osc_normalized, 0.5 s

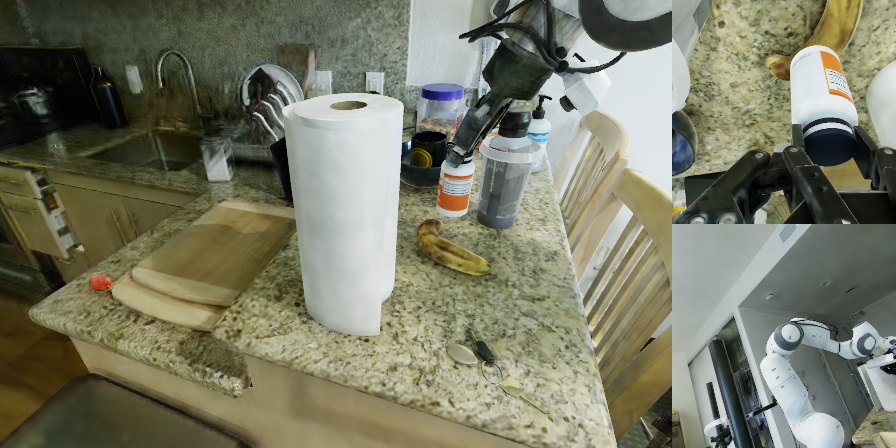R 564 91 181, 39 11 -91, -27 96 0, 39. Camera 238 571 395, 69 -50 -52, -60 -80 -3

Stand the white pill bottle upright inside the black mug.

[0.243, -0.248, 0.071, 0.000, 0.003, -0.036, 1.00]
